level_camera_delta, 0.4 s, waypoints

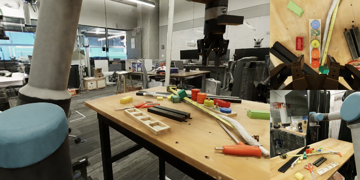R 303 28 621, -1 100 0, -94 -1 -33, 51. Camera 218, 0 21 98, 100 2 0

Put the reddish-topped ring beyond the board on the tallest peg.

R499497500500500499501
